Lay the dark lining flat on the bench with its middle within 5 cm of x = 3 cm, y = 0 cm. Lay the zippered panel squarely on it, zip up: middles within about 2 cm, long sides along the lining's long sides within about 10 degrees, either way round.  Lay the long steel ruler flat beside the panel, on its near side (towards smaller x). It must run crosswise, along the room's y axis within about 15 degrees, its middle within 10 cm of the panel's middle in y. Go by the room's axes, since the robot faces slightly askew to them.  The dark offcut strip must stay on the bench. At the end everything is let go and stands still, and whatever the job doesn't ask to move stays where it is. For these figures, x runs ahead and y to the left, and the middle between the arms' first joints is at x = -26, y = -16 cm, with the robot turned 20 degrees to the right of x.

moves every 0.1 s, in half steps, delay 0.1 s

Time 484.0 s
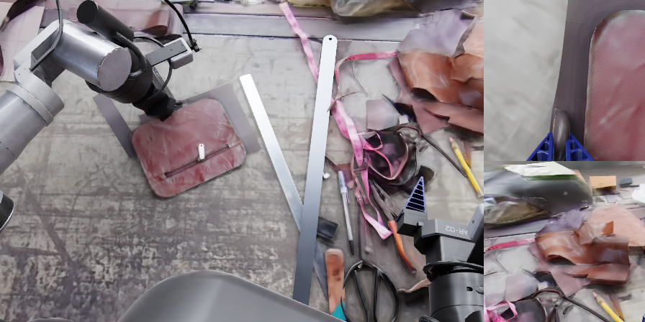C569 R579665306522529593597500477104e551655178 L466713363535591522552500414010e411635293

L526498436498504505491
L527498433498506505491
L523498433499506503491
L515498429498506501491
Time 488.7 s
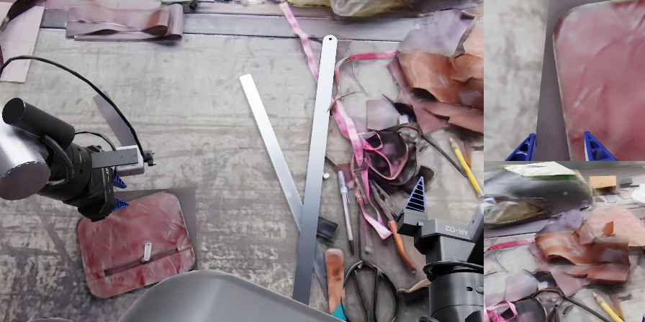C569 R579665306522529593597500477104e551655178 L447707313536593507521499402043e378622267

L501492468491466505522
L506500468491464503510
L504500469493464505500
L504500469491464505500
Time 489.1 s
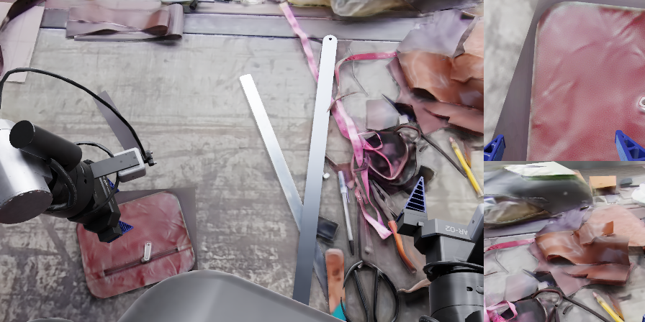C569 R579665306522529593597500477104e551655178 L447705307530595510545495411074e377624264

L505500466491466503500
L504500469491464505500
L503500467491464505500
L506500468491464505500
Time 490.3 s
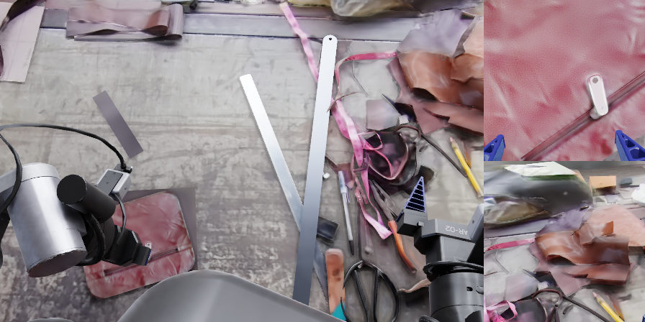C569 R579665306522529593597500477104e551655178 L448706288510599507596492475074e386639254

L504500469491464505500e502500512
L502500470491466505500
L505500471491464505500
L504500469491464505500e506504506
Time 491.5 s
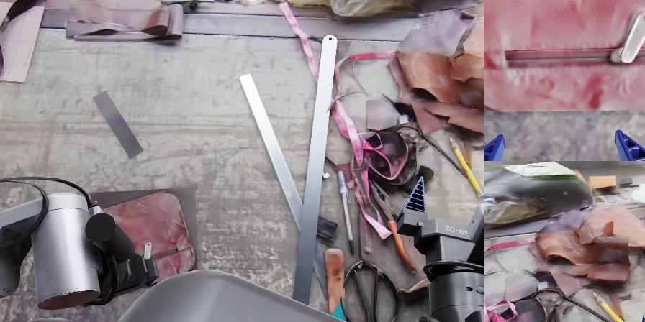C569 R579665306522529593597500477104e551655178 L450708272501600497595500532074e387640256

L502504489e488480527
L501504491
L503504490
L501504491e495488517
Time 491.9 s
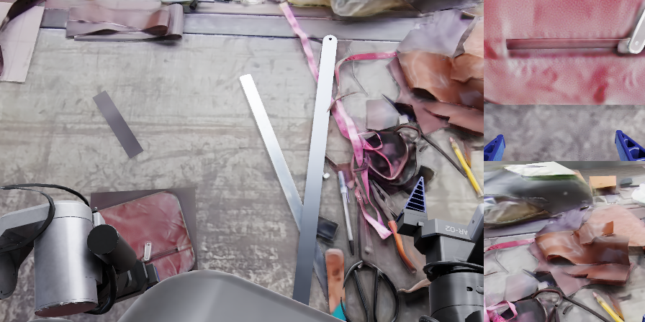C569 R579665306522529593597500477104e551655178 L450709270500600497594500533074e386638259

L502502493497498499500e493484524
hold
hold
hold
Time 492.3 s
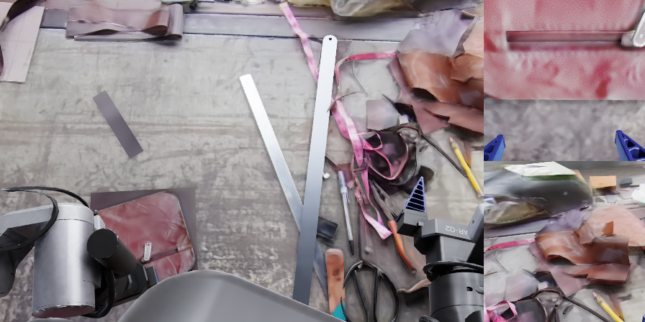C569 R579665306522529593597500477104e551655178 L450709269501600496594500533074e385636261

hold
L502504499500502500500
L502508499
L502510499500504500500
L502508499e498490520
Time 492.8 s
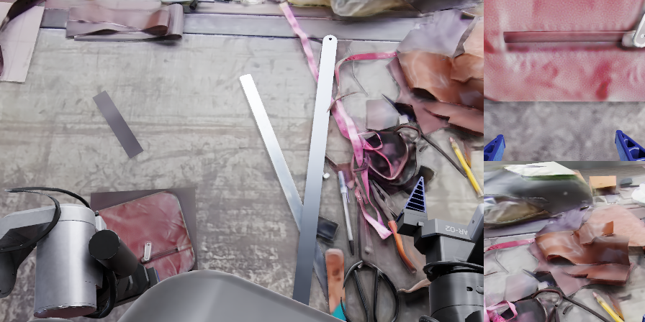C569 R579665306522529593597500477104e551655178 L450710269501600496595501532074e385636262

L502506499e498488524
L501506502
L500506500
L500506500
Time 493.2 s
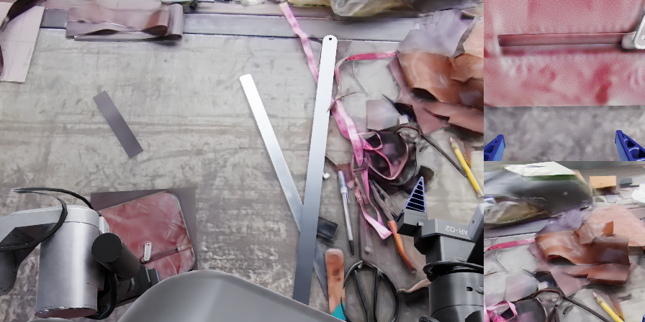C569 R579665306522529593597500477104e551655178 L450711269501600496595501532074e385635264

L500506500
L499506498e498492513
L499506498e498492513
L498506501
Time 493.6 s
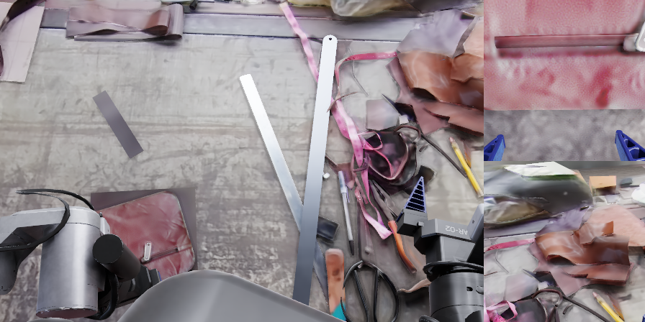C569 R579665306522529593597500477104e551655178 L450713269501600496595500532074e385635265

L500506500
L500506500
L502506499
L502506499
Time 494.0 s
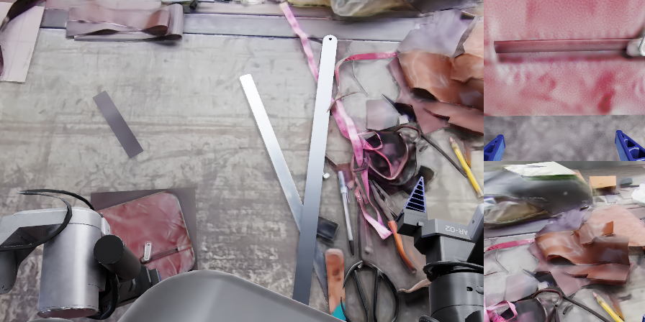C569 R579665306522529593597500477104e551655178 L450714269501600496595501532074e385634266

L502506499e501496508
L500506500e500494511
L500500500
hold
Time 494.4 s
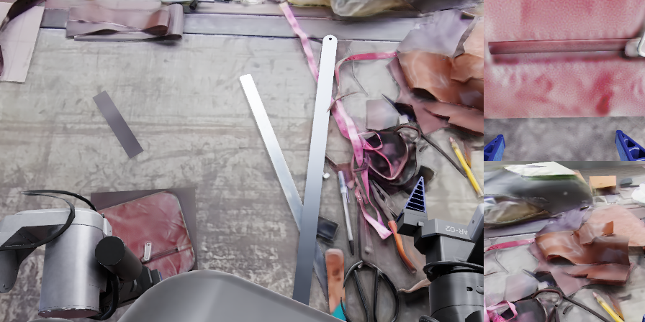C569 R579665306522529593597500477104e551655178 L451714269501600496595500531075e385634267

L500498500
hold
L498498501500502500500
L497498503500504500500
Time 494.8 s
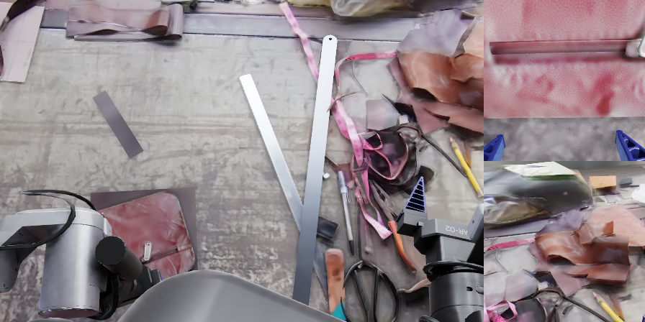C569 R579665306522529593597500477104e551655178 L450714269501600496595501531075e385634267

L492498507500508500500
L491498510500512500500
L488500513500514500500
L486500515502516499500
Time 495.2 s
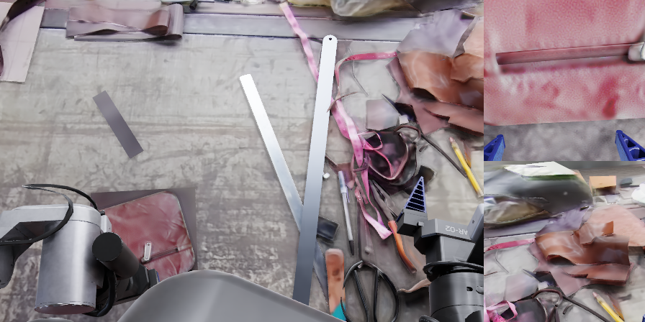C569 R579665306522529593597500477104e551655178 L449714270500600496597501525075e384632269

L486500520502516499500
L488498519500516500500
L490498520500514500500
L494500519500512500500
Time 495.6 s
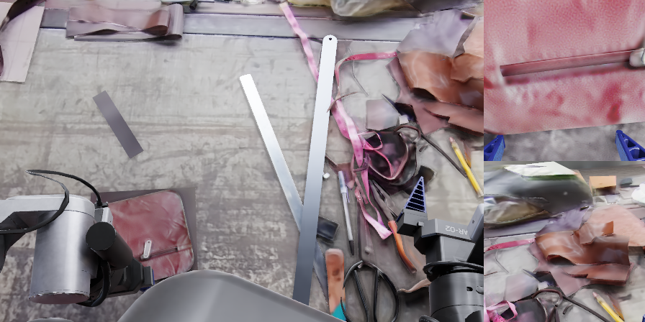C569 R579665306522529593597500477104e551655178 L446714273500600496599500513075e383628271

L495500517500510500500
L497500510
L497500510502504499500
L497500510502506499500
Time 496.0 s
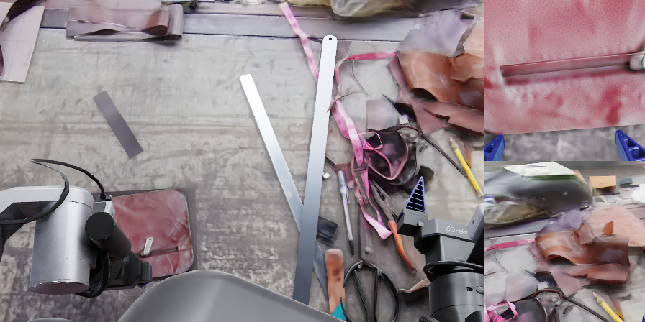C569 R579665306522529593597500477104e551655178 L445714275500600496600500508075e383627273

L498500511500508500500
L498498511500508500500
L498498511
L500500506
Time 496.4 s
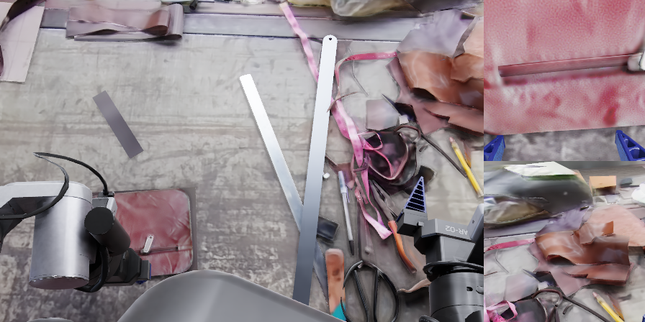C569 R579665306522529593597500477104e551655178 L445714277500600496600500503075e383626274

hold
hold
hold
hold
R487512507494500502460 L501488497
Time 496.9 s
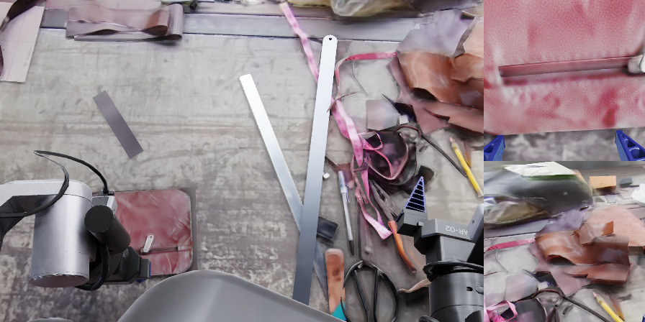C569 R579665306522529593597500477104e551655178 L444714277500600496600500502075e383626274

R475524513490498501460 L500476494
R457536524486498503460 L498472501
R451544528480498505479 L496474508
R445546530480496505491e514510550 L494476513
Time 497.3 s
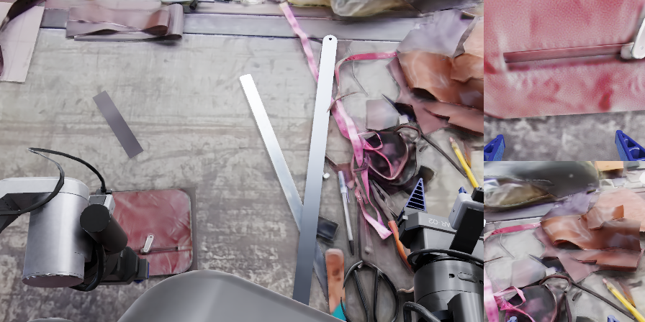C569 R573671309521537591597499478056e549657183 L444710277500600496600500502075e382623275

R449544529480496505500e526506548 L486468526
R446548528480496503500 L481462541
R445544530480498505500 L480458552
R464530519487498505500e522500539 L487474534
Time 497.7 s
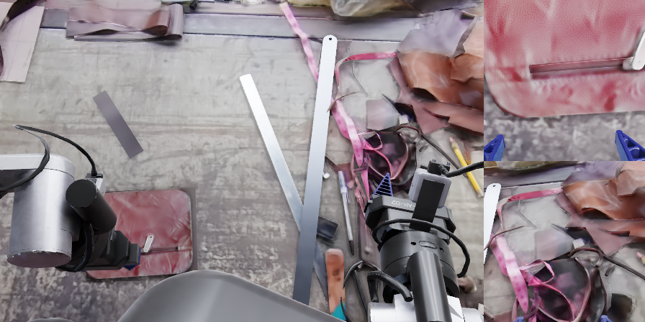C569 R563680314518550585598499479051e550659193 L441703283500600495600500502075e380616277

R467528520488498502500e537496538 L482478540
R461540522483496500500 L475474549
R444546528480496505500 L470470566
R466530518486498503500 L480480545
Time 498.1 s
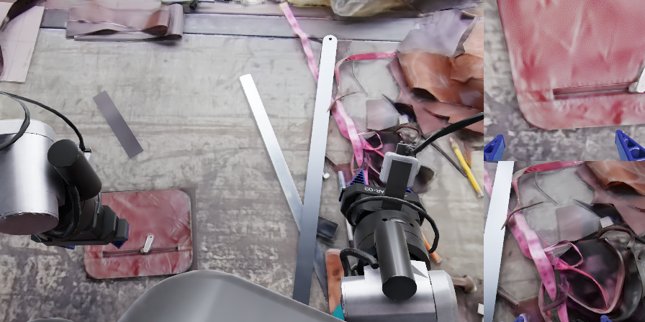C569 R555688319516560579598500481051e553659203 L437698292500600495600500502075e378608279

R466530518488498502500e527490546 L480478545
R459540523484498503500e531486559 L476472551e496476501
R450546526479496501500 L470468566e496476501
R466532518485498501500 L477480542
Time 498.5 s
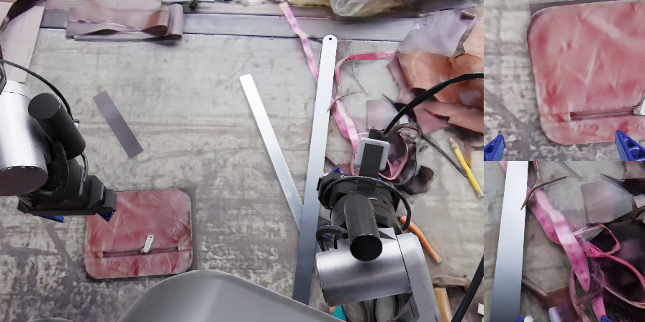C569 R547695323513568572598500482051e555658213 L433692302500600496600500502075e378602280

R468532518490498501500e510488541 L476480540
R464544519490500501500e513484544 L475474549
R457548524489498500500 L470468564
R469534515494498500500 L479478543
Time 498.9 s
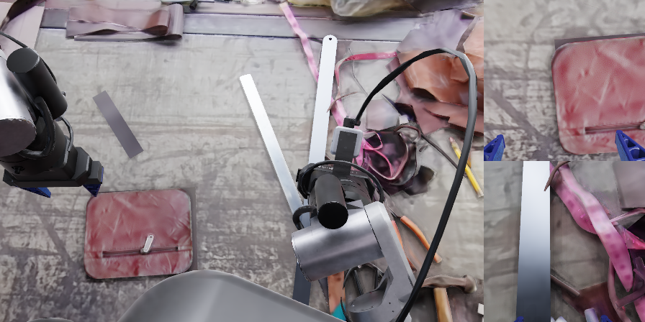C569 R540703327512574566598500482051e555656223 L428688311500600496600500502075e378599281

R482522509e514488523 L481480541
R489518506e524486519 L479478542
R492514507 L479476543
R491514505 L482482534
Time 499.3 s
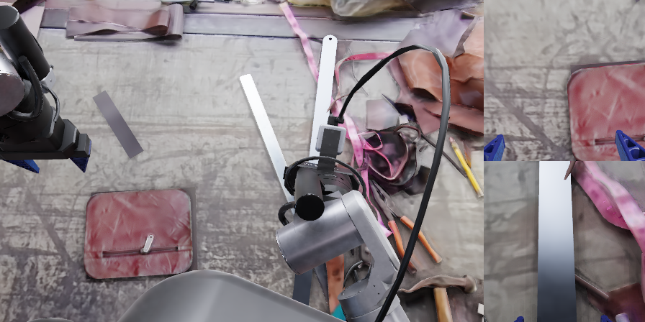C569 R536707329511575565598500483051e555654227 L424683320500600496600500502075e379597283

R491512505 L487486528
R492508503e519488517 L491490518
R496502501e527484516 L494492513
L493494511
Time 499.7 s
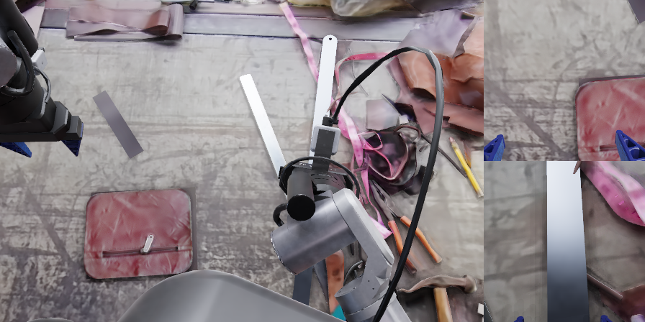C569 R534709330511575565598500482051e556653229 L422681325500600496600500502075e379597284

L493494511
L494496508
Re516490509 L496496508
Re519488512 L496496508
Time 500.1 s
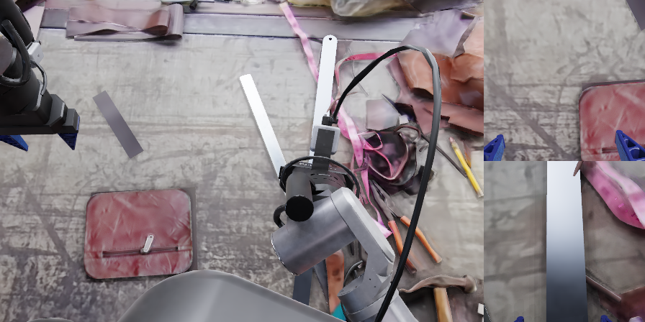C569 R534709330511575565598500483051e558652230 L421679327500600497600500502075e380597285

L496496506
L496496506
hold
hold
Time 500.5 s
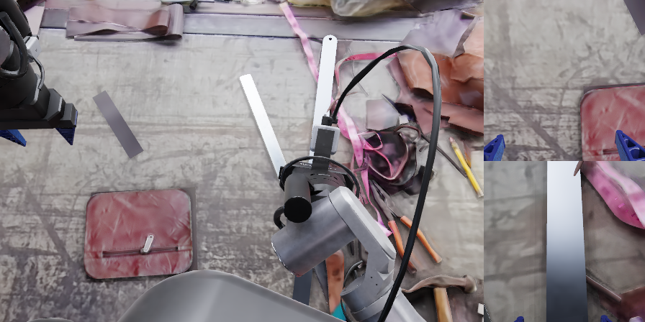C569 R534709330511575565599500483051e560651231 L420679329500600497600500502075e380597285

Re513492508
Re511492507
hold
hold
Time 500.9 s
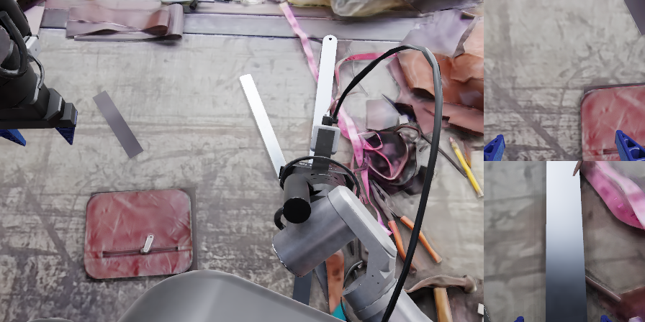C569 R534709330511575565599500483051e561650232 L420679329500600496600500502075e380597285

hold
R500506500
R500512500
R500512500
R499508498
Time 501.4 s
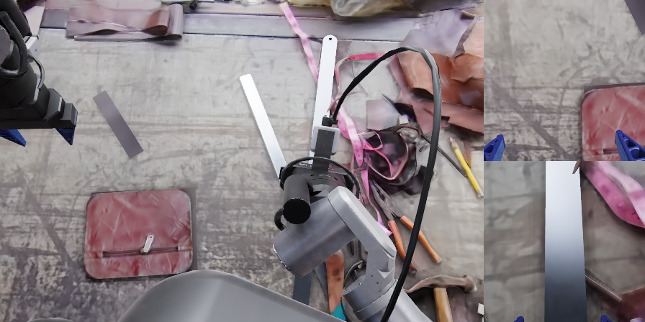C569 R534711330511575565599500483051e561650232 L420679329500600496600500502075e380597285

R499506498
R499506498e510490509
R499508498e510490511
R501506502
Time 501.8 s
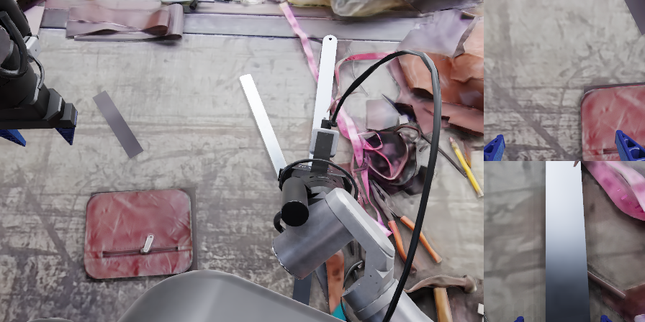C569 R534712330511575565599500483051e561649232 L420679329500600496600500502075e380597285

R500506500
R500504500
R498504501
R500506500
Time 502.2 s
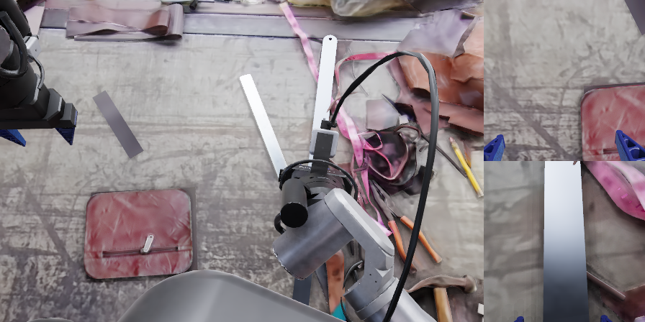C569 R534713330511575565599500483051e562649233 L420679329500600496600500502075e380597285

R500506500e507492508
R499508498e508492510
R500506500
R501508497
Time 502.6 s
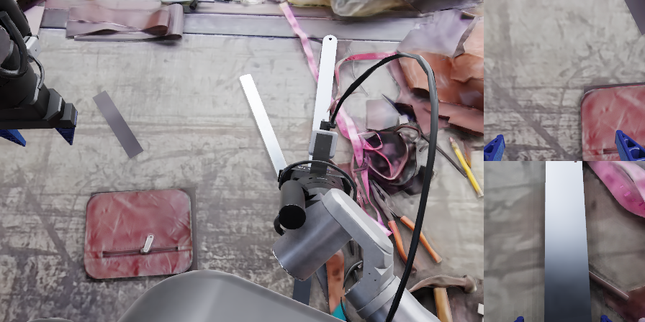C569 R534714330511575565599500483051e563648234 L420679329500600496600500502075e380597285

R500500500
R500500500
hold
hold
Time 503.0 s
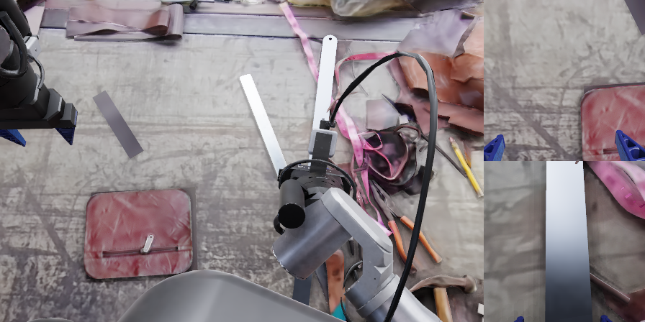C569 R534714330511575565599500483051e563648234 L420679329500600496600500502075e380597285

R500500500502500499460
R500500500502500499460
R499502498500500500462
R499500498500500500472
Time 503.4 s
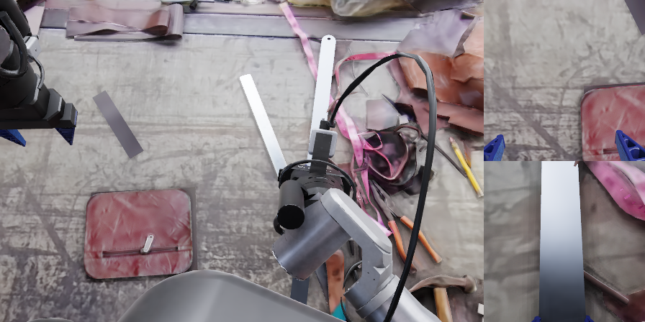C569 R534714330512575566599499483029e563648234 L420679329500600496600500502075e380597285

R499500498500500500471
R499500498500500500471
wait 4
R495484498500496500490
R492468494500494500490
R469452490503484501490
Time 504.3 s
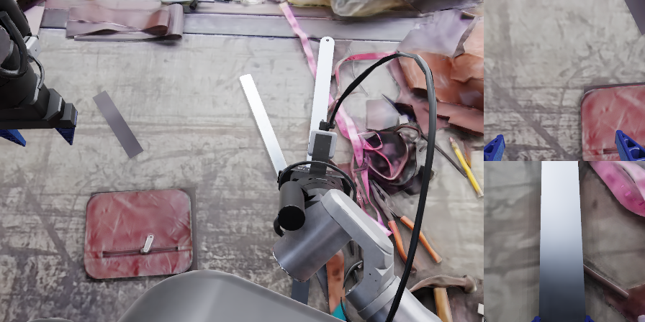C569 R534712329511575565599499484029e564647234 L420679329500600496600500502075e380597285

R452444483503474501490
R438454475503468501490
R434466475502466499490
R452480483502476499490
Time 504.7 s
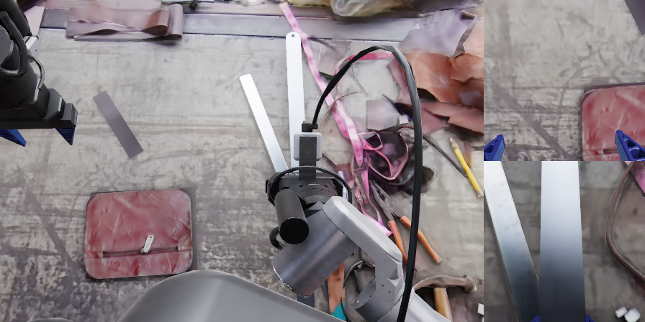C569 R524704324499575566600500502029e568646233 L420679329500600496600500502075e380597285

R454482483503476501490
R445482475501468502490
R454484483501476502490
R455488482502478499490
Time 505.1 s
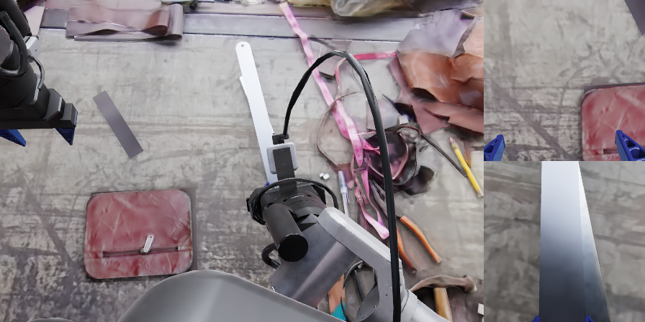C569 R514702319486575564598500521029e571645232 L420679329500600496600500502075e380597285

R443492471502470499490
R454492478503476501490
R457492479503476501490
R443492471502468499490
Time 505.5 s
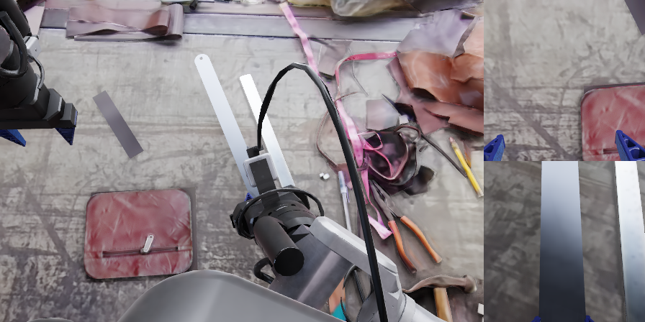C569 R505701314475575561593500538029e572644233 L420679329500600496600500502075e380597285

R452492479503476501490e496502501
R455492480503478501490e494502502
R443492471501470502490
R452490479501476502490
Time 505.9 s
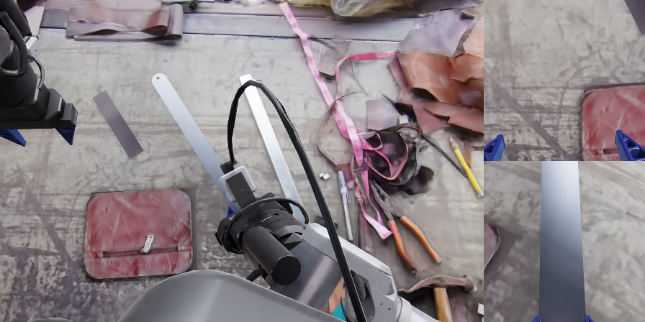C569 R495701308464575555584500554029e572643234 L420679329500600496600500502075e380597285

R457492479503478501490
R444494469502470499490
R453494474501476502490
R455496476503476501490
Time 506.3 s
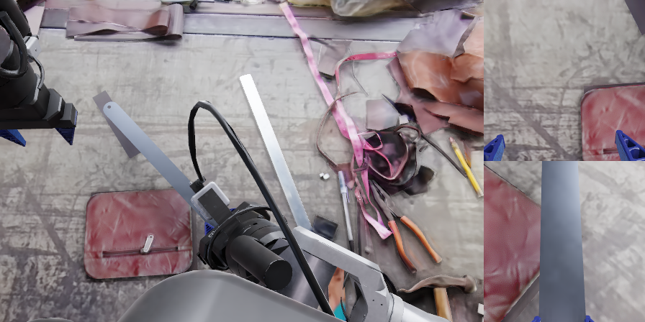C569 R486700302454575548573500569029e571642236 L420679329500600496600500502075e380597285

R449500463502470499490
R457500469500476500490
R458500470503478501490e489502506
R451502462503472501490e486504507
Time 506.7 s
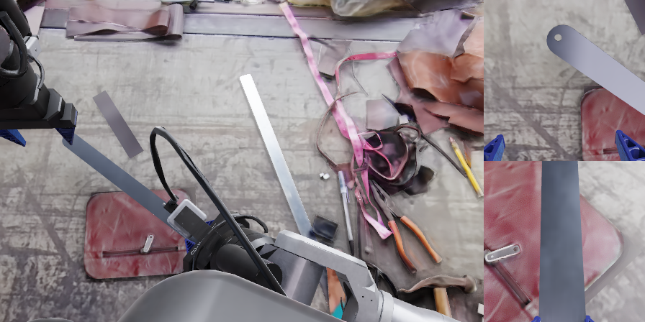C569 R477700295447575539559500581029e570641239 L420679329500600496600500502075e380597285

R455502463501476502490
R459502468500476500490
R450504460500472500490
R457500469503476501490
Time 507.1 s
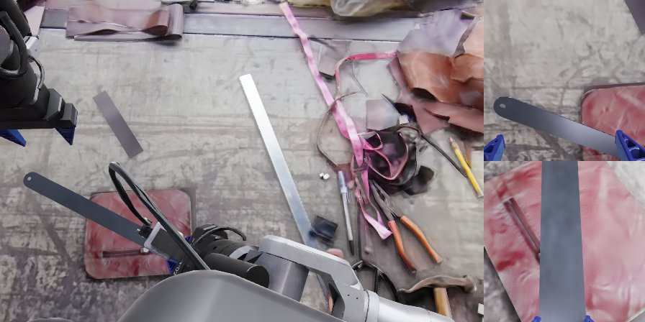C569 R468702287440575528543500590029e567641241 L420679329500600496600500502075e380597285

R459504468503476501490
R450506460501472502490
R456504467500476500490
R461510469502478499490
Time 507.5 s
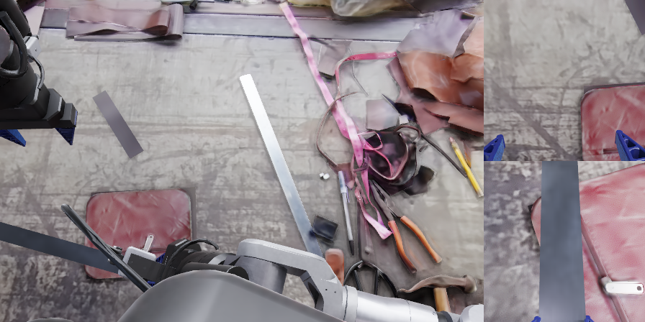C569 R459703278435575517526500597029e563640245 L420679329500600496600500502075e380597285

R461516467502478499490
R462516465501478502490
R477508483501486502490
R486514490500492500490
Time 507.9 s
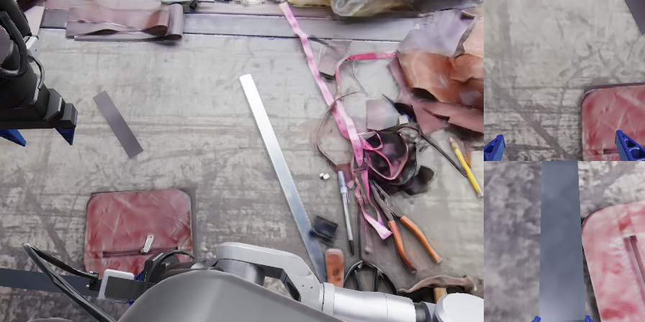C569 R452706271434574507511500599029e558640248 L420679329500600496600500502075e380597285

R485518493502494499490
R486518490500494500490
R488514491501494502490
R490510495
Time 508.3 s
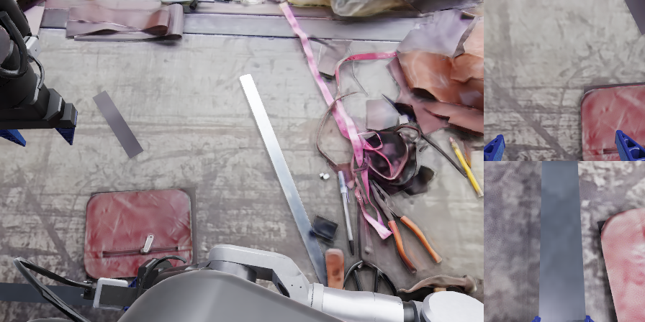C569 R449709269434575504506500600029e556641248 L420679329500600496600500502075e380597285

R490510495500496500490
R493510498
R497512503
R497510503
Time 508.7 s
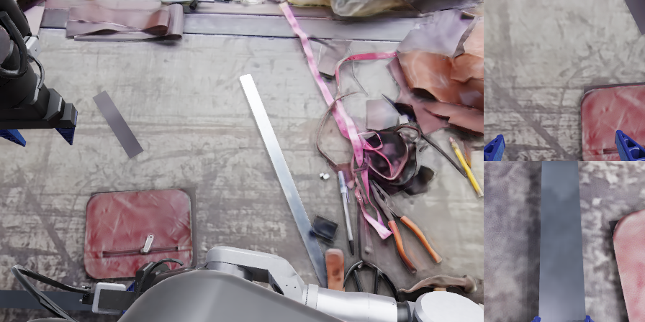C569 R449712268434575502504500600029e554641248 L420679329500600496600500502075e380597285

R496504501
R497500503
R497498503
R497496503
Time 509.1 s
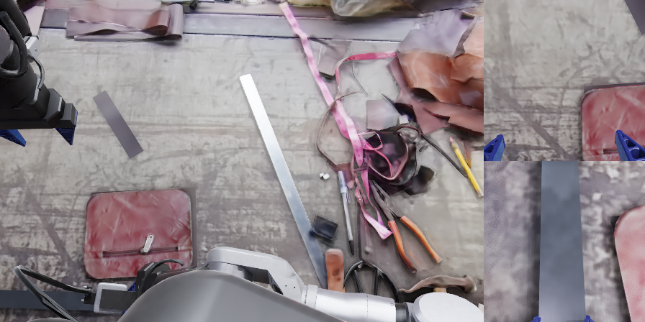C569 R449713268434575502504500600029e554641248 L420679329500600496600500502075e380597285

R496496501
R496496501
R496496501
R496496501
R497498503
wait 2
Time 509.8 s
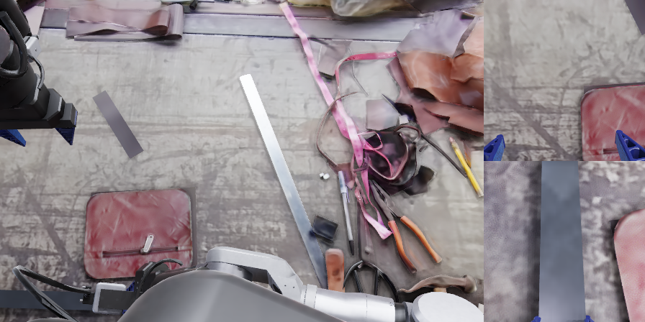C569 R448713268433575502504500600029e554641248 L420679329500600496600500502075e380597285

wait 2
R500500500500500500514
R500500500500500500513
R500500500500500500512
hold
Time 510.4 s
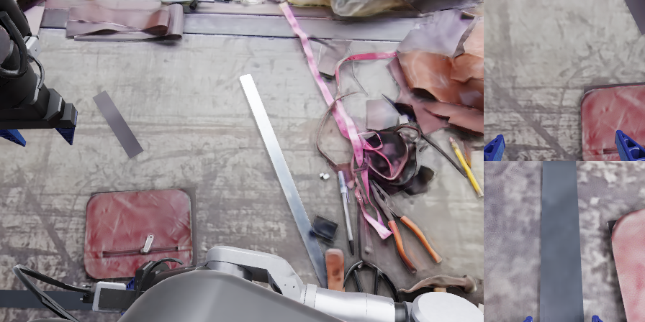C569 R448713268433575503504500600040e554641248 L420679329500600496600500502075e380597285

hold
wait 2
R508488499
R515476499
R537454504500506500500
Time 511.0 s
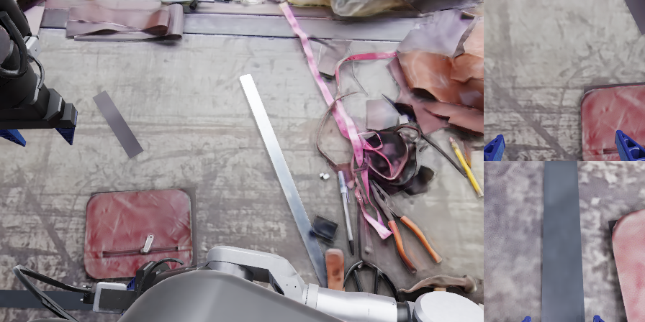C569 R449711268433575502504500600041e556641248 L420679329500600496600500502075e380597285

R558438507500512500500
R576432511503518501500
R583432513503522501500
R586436510500524500500
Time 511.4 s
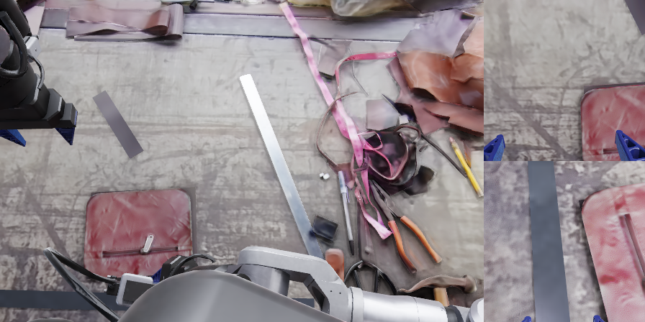C569 R462700270434575510514500599041e568637245 L420679329500600496600500502075e380597285

R584436510501522502500
R562452508501516502500
R542468504500512500500
R520484502
